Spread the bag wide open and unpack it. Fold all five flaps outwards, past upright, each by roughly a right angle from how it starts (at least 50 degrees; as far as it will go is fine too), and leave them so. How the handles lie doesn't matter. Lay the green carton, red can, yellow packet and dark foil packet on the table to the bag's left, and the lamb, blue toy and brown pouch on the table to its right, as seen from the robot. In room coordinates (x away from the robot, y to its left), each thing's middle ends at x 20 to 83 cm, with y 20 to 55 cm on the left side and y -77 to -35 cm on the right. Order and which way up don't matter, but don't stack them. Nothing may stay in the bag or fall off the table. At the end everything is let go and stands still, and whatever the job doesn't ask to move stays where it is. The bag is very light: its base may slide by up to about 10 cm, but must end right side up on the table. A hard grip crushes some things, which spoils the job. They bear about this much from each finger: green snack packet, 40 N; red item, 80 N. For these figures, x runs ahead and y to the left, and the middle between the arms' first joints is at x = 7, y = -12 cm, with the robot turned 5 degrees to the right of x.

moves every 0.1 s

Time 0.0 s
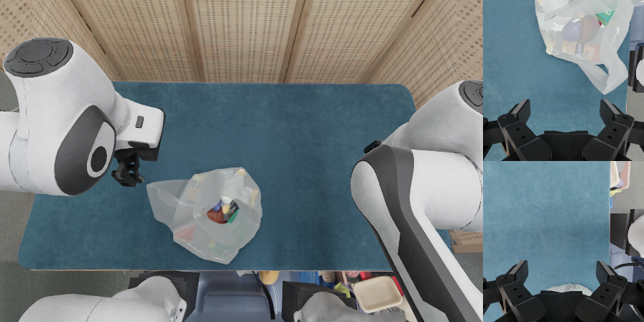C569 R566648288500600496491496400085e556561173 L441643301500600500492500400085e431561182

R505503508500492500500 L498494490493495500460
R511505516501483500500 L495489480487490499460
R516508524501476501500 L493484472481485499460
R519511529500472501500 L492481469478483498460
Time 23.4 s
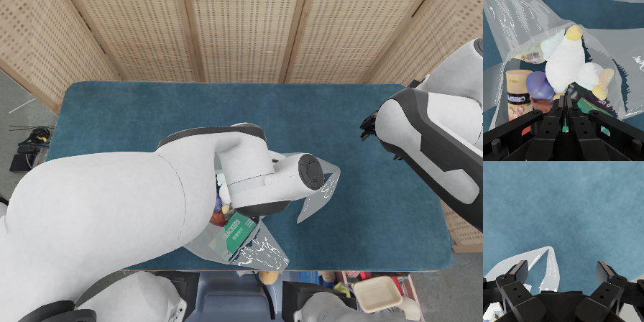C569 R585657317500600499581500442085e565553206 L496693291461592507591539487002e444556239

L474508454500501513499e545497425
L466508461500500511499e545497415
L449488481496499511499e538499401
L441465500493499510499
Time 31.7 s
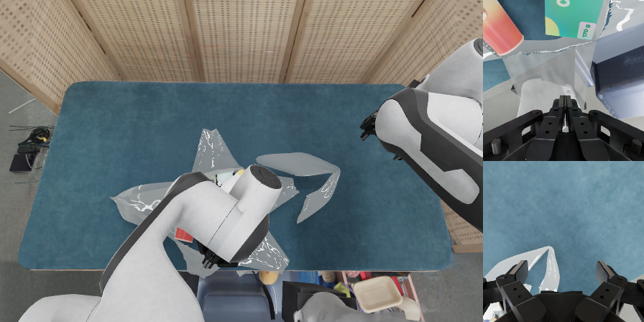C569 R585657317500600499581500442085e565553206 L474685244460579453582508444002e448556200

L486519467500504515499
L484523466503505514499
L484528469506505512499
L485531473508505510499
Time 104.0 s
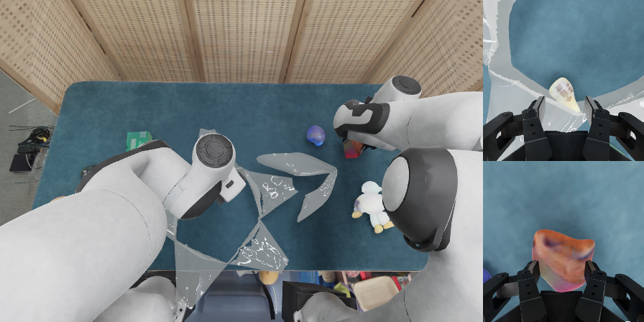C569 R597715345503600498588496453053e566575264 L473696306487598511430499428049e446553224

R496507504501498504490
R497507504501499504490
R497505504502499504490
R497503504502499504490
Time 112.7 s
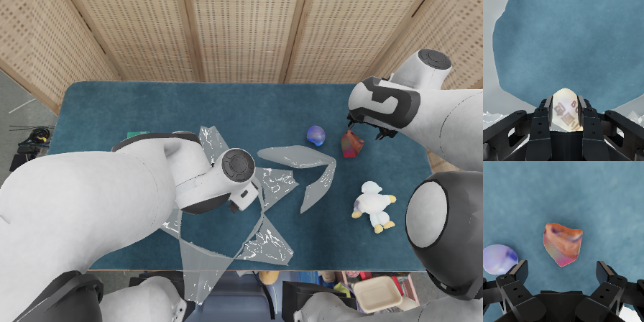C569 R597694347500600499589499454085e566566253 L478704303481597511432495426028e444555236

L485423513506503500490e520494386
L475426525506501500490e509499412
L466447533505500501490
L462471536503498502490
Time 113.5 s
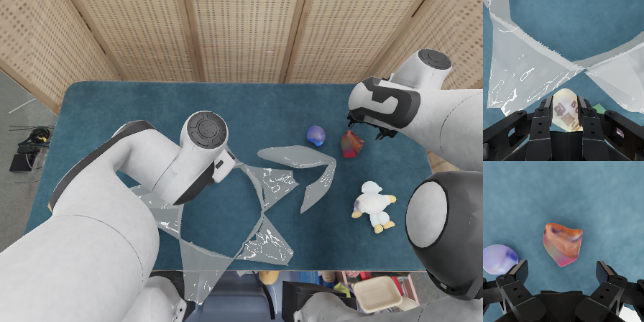C569 R597694347500600499589499454085e566566253 L460682318476595519437499422028e448554215

L472505546498497500490
L472505547499497499490
L473506547499496499490
L473506547499496499490
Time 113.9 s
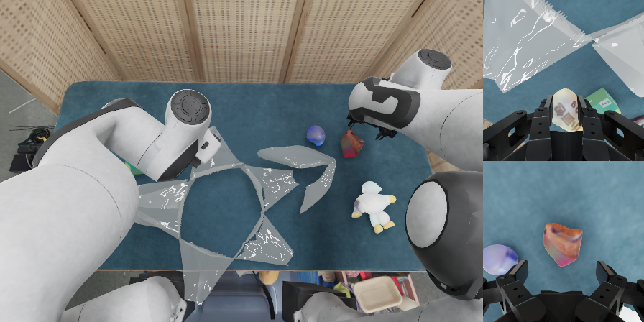C569 R597694347500600499589499454085e566566253 L450681329473595518440499420028e445553225

L472506547499496499490
L472507546499495499490
L470507546499495500490
L469507547499495500490
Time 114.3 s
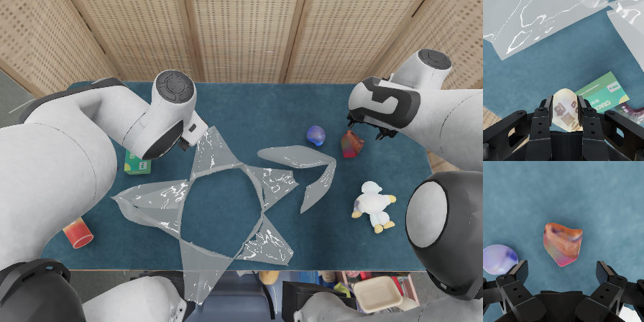C569 R597694347500600499589499454085e566566253 L442681339472594518444499417028e440554234

L469506547499495500490
L469506548499495500490
L468507548500495500490
L468507548500495500490
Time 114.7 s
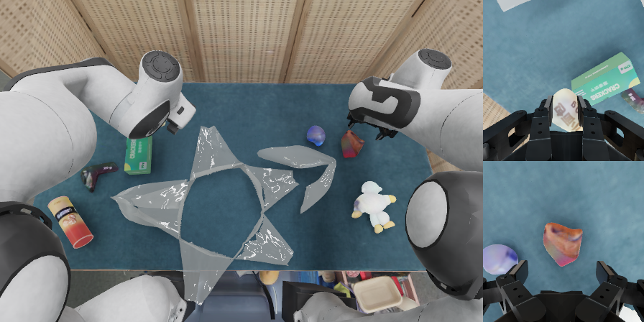C569 R597694347500600499589499454085e566566253 L431681351470594517448499414028e433556244

L467509547500495500490
L467510548499495501490
L467510547500495501490
L467516547500495501490
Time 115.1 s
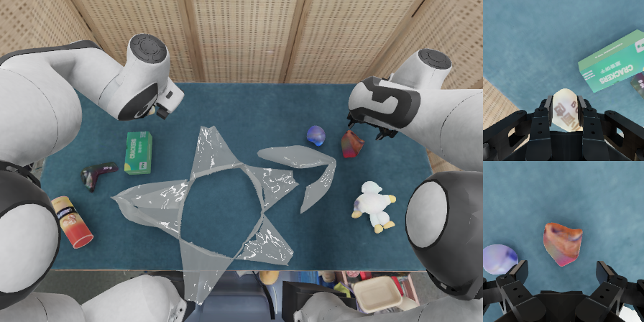C569 R597694347500600499589499455085e566566253 L422681361467593517453499412028e427560252

L468521547500494501490
L469526545500494501490
L473535542500495501490
L477543538500497501490
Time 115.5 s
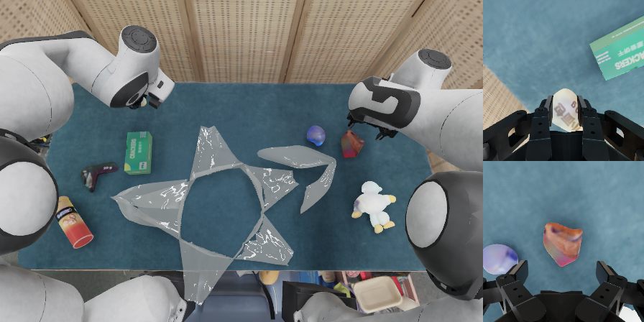C569 R596694347500600499589499455085e566566253 L412686371465592516458500409028e421566262

L480547534
L486552528
L490554524
L494552521
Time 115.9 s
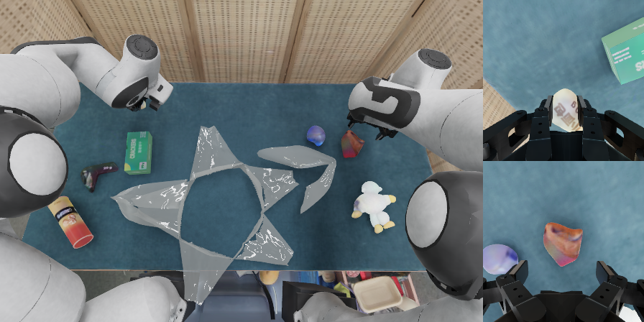C569 R596694347500600499589499455085e566566253 L408697375464592514459498409028e417573270

L496542519e496529529
L498536517e498525525
L498530515
L499526514
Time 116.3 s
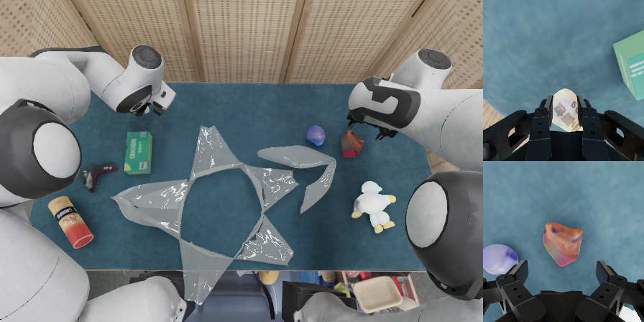C569 R596694347500600499589499455085e566566253 L408708377464592513460497409028e417579276

L499524512
L498522512
L498521511
L498520511
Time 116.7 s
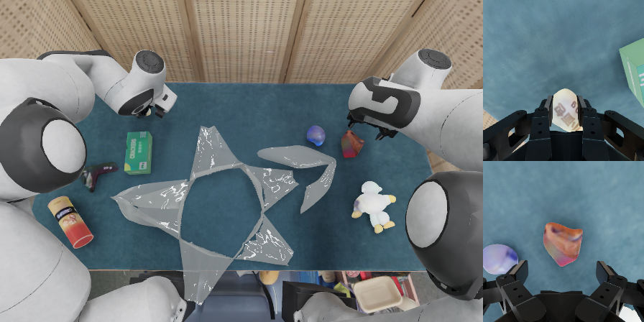C569 R596694347500600499589499455085e566566253 L408712377464592513460497409028e416581278

L498519511
L499519511
L499517511
L499514510
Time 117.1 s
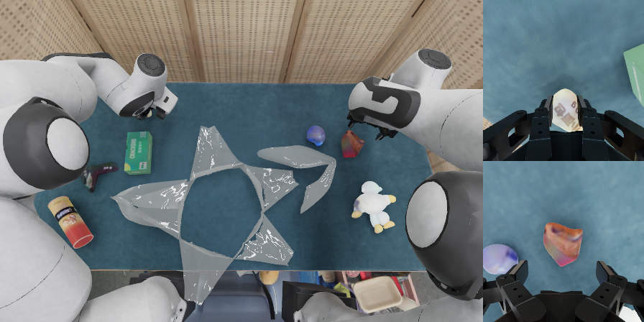C569 R596694347500600499589499455085e566566253 L407715377464592513460497409028e416583280

L499511510
L498509510
L498508510
L498508510
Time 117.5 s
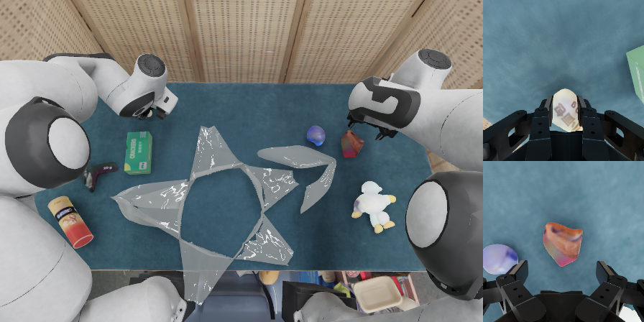C569 R596694347500600499589499455085e566566253 L407716378464592514459498409028e416583280

L499508508
L499507506
L500504503
L500501502
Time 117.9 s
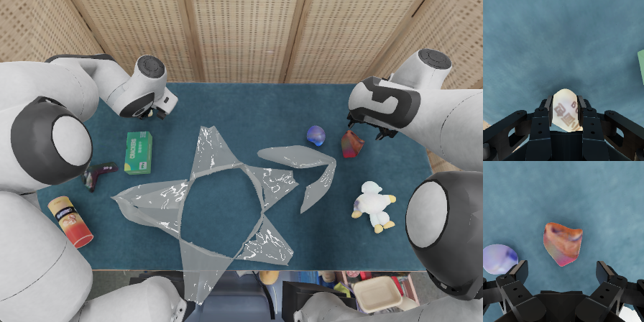C569 R596694347500600499589499455085e566566253 L407718380465592515459499409028e415585282

hold
L500497500
L500498499
L500498498
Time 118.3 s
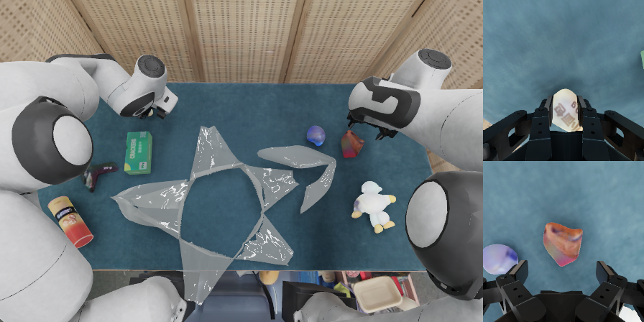C569 R596694347500600499589499455085e566566253 L407718380465592515459499409028e415586282

L500499498
L500499498
L500499498
L500499498
L500499498
L500499498
L500499498
L500499498
L500499498
L500499498
L500499498
L500499498
L500498498499499500528
L500498498500499500528
L500498498499499500528
